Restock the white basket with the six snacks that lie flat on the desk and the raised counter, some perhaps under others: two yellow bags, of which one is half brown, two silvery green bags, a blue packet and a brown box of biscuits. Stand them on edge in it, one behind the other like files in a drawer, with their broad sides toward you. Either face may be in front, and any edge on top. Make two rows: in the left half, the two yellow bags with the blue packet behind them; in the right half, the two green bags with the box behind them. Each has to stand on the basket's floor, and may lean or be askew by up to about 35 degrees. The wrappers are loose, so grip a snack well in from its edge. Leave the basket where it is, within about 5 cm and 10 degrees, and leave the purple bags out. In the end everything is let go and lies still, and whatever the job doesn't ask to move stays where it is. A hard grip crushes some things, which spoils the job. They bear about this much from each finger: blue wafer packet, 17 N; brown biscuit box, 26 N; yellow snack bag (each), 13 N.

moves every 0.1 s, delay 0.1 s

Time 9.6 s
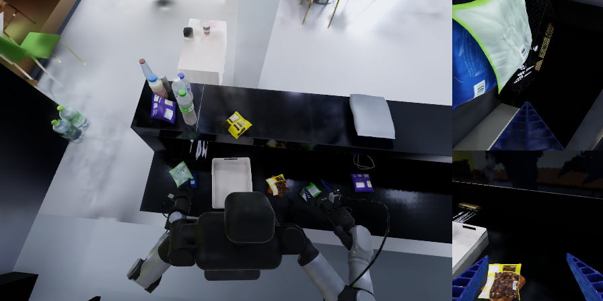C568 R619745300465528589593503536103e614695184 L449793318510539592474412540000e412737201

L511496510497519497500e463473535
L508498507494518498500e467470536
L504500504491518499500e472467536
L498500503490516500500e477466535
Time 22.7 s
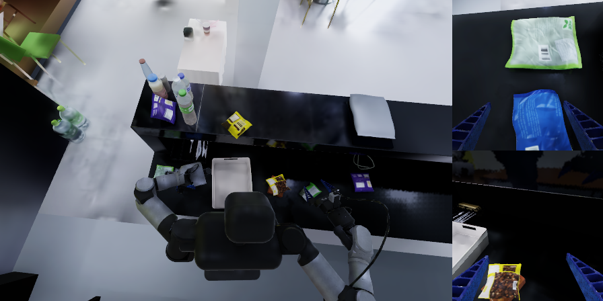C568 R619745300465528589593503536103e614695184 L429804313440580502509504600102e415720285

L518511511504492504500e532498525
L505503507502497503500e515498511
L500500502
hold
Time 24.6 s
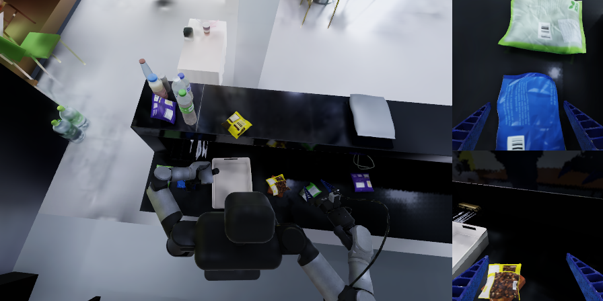C568 R619745300465528589593503536103e614695184 L434811315437577501501500600102e428716296

L500506500
L500506500
L500506500
L500505500
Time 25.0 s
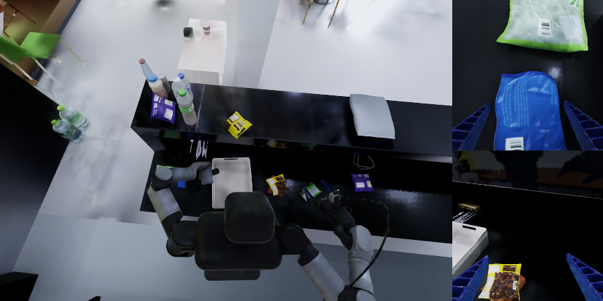C568 R619745300465528589593503536103e614695184 L434814316437577501501500600102e428718296

L500505500
L500506499
L500505499
L499502499
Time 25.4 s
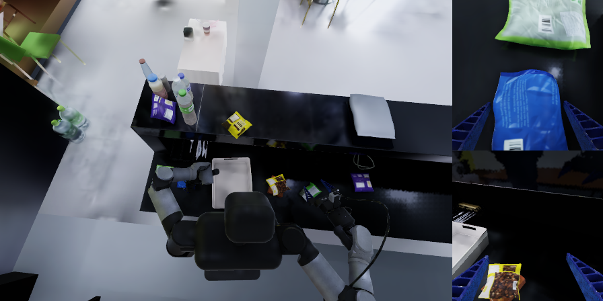C568 R619745300465528589593503536103e614695184 L434815315437577501501500600102e429719296

L499501500
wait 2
L499503500
L499505500
L499507500
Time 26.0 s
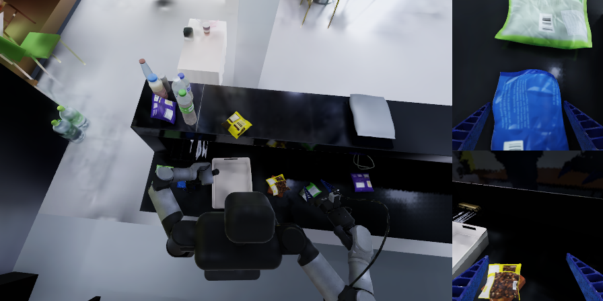C568 R619745300465528589593503536103e614695184 L433816315437577501501500600103e429719296

L500507499
L500504499500500499495
L501502500500500499495
L500500500500500500491
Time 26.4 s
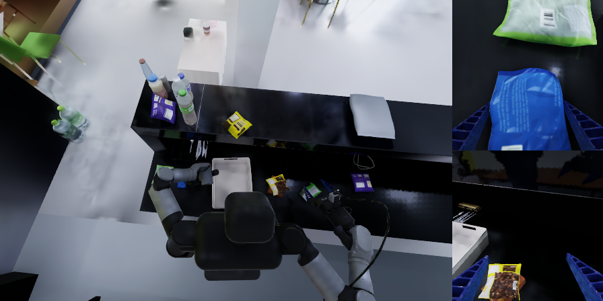C568 R619745300465528589593503536103e614695184 L433818315437578501501500600099e429720295

L501500500500500500491
L501500500500500500491
L500500500500500500491
L500500500500500500491
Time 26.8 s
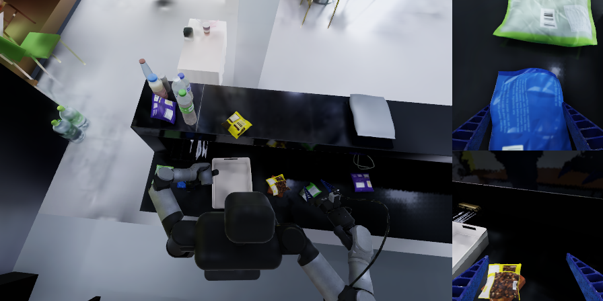C568 R619745300465528589593503536103e614695184 L433818315437578501501500600093e429720295

L500500500500500500495
L500500500500500500495
L501496500500500500495
L502491500500500500506
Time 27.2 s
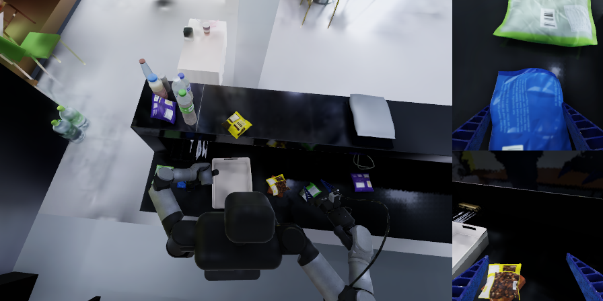C568 R619745300465528589593503536103e614695184 L433818315437578501501500600093e429720295

L503482501
L504476501
L506478502507502498500
L507482503514503496500
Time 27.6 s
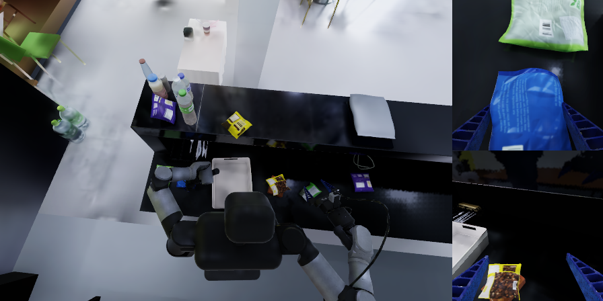C568 R619745300465528589593503536103e614695184 L435810316438578504501496600093e427715295

L508484501515504495500
L509485501515504495500e489485496
L511485501515504495500e493488497
L513485501514505495500
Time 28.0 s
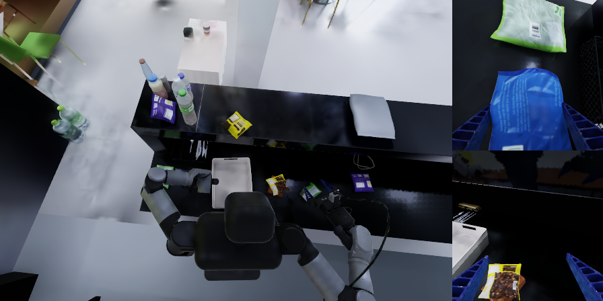C568 R619745300465528589593503536103e614695184 L439804317444579526505472596093e422711293

L513485501514504495500
L513485501515504495500
L514486501515504496500
L515486499514504496500
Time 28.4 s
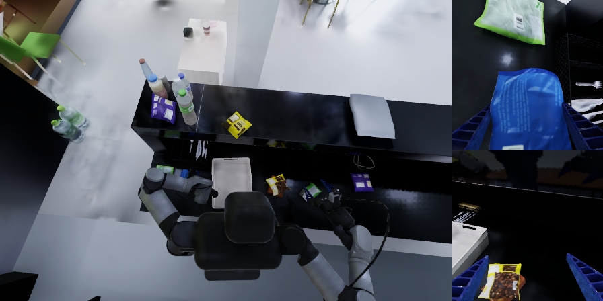C568 R619745300465528589593503536103e614695184 L444797319452574546507450587093e421710292

L510493498507503497500
L502499497
hold
hold
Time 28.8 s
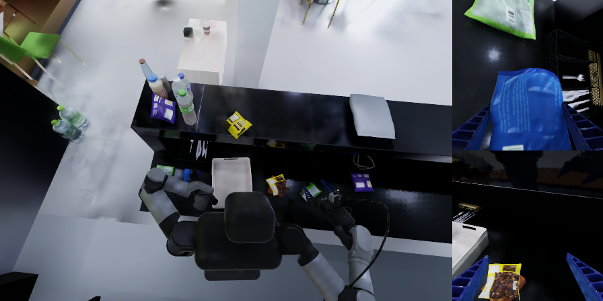C568 R619745300465528589593503536103e614695184 L447795319455572552507445583093e421712293

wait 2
L514497509503501497500e503503502
L548486530512504488500e511511505
L584468551522506478500e519520508
L595452554525504472500e523524508
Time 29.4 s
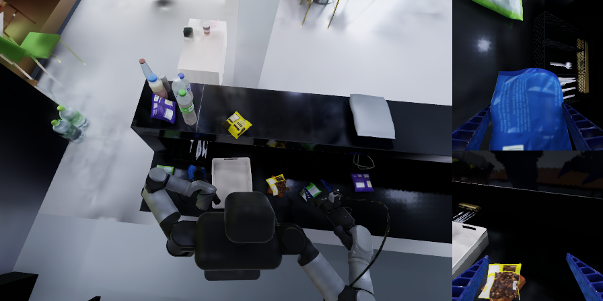C568 R619745300465528589593503536103e614695184 L465789330470569566502431573093e425715294

L581448545522501473500e521523506
L549461528515499481500e514516503
L519483511506499492500e506507501
L503497502
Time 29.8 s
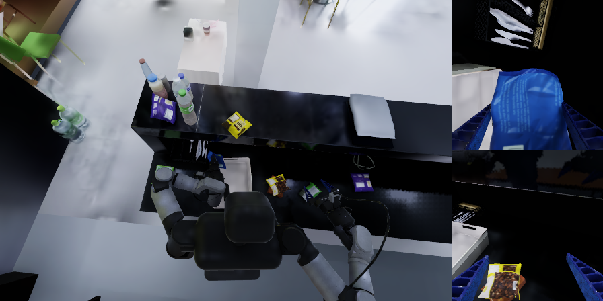C568 R619745300465528589593503536103e614695184 L488774342488559580483419556093e431722296

hold
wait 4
L507504500500498495500e503508499
L523515499499492483500e511529494
L538527496497483469500e520553485
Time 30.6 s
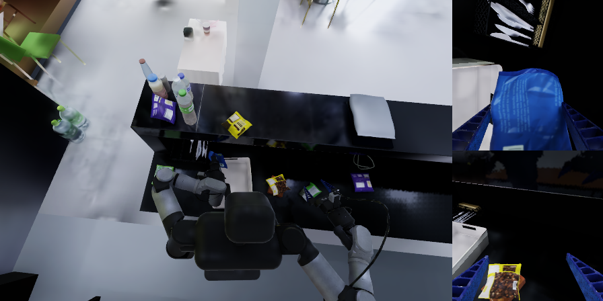C568 R619745300465528589593503536103e614695184 L492776342490559580470422555093e434729293

L540535493494475462500e526566473
L530539493492470462500e527565463
L516536493492471469500e524553462
L505526494494480481500e515532472
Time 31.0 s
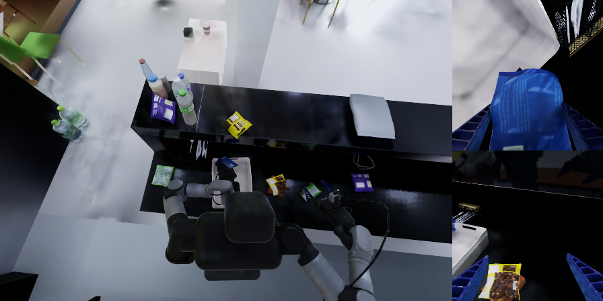C568 R619745300465528589593503536103e614695184 L505788340495569572423451541093e442748285

L501512497497491492500e506513488
L500502500
hold
hold
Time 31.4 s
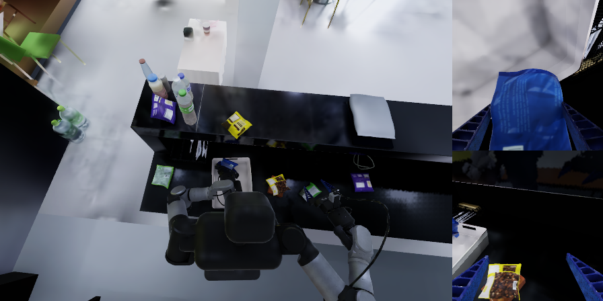C568 R619745300465528589593503536103e614695184 L506793339494572569413462532093e446757277

hold
L504501502501498496500e502505494
L510506506501491486500e509518479
L509515510501482477500e518530460
L497522511501476476500e524533449
L484527507500476481500e523526450
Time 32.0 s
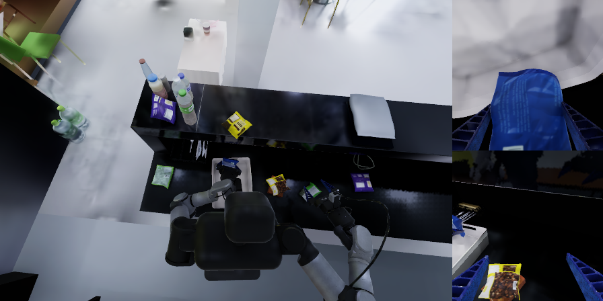C568 R619745300465528589593503536103e614695184 L508797343498571571401487511093e451764267

L483523503499483489500e516515465
L491512500499492496500e507506485
L498502500
hold
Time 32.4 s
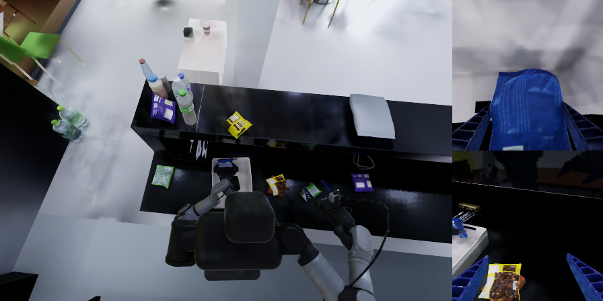C568 R619745300465528589593503536103e614695184 L504802344494572569400497495093e456769257

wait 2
L500501501
L500503502
L500504503
L500504503
L501504503
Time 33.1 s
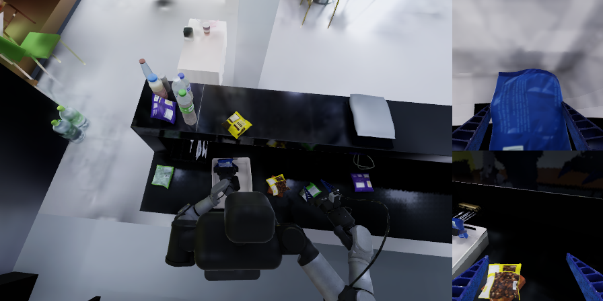C568 R619745300465528589593503536103e614695184 L504804344494572569400497495093e456769257

L501504504
L501503504
L501503502e503502494
L501504501e503502493
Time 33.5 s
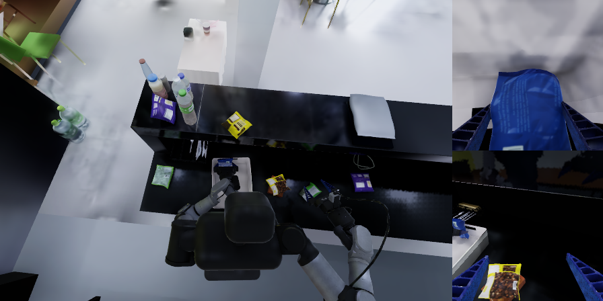C568 R619745300465528589593503536103e614695184 L504805346494572570400497495093e456769257

L500506499
L499505500
L500505500
L500505500
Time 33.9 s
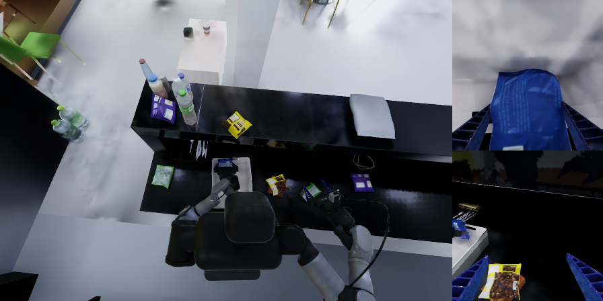C568 R619745300465528589593503536103e614695184 L504807346494572569400497495093e457770255

L500505499
L501505499
L500500500
L500500500
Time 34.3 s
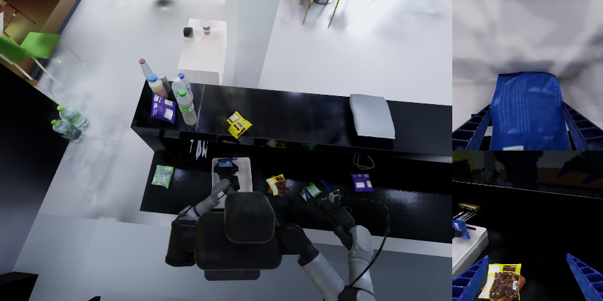C568 R619745300465528589593503536103e614695184 L504807346494571570400497495093e457770255

hold
hold
hold
L500499501
hold
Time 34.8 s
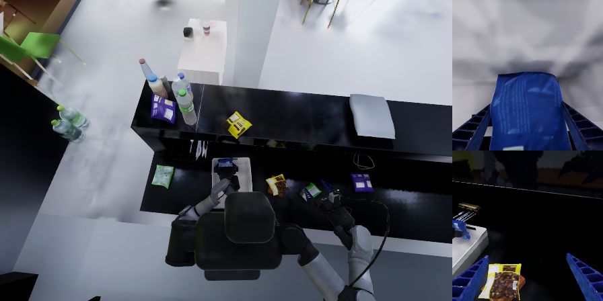C568 R619745300465528589593503536103e614695184 L504807346494572569400497495093e457770255

L500499501501500500514
L500499501501500500510
L500500500500500500507
hold
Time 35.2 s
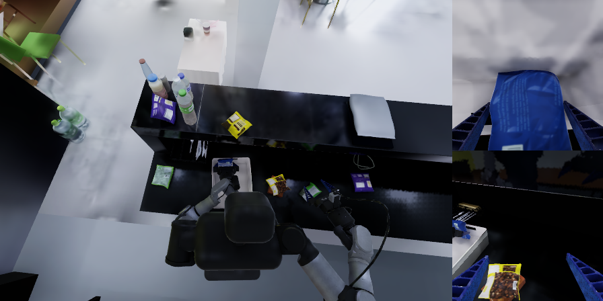C568 R619745300465528589593503536103e614695184 L504807346494571570400497495102e457770255

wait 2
L500500498
L500500497
L501499491
L501497487
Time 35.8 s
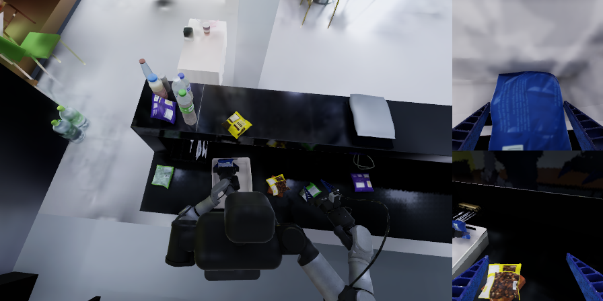C568 R619745300465528589593503536103e614695184 L504807345494572570400497495102e457770255

L502498488
L502498488e502503488
L501498486e502503486
L503498485
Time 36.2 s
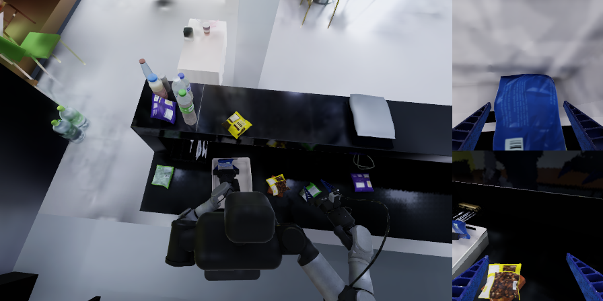C568 R619745300465528589593503536103e614695184 L504806340494571570400496495102e457771251

L503497486
L503497488
L504492493499499491500
L505487498497498483500
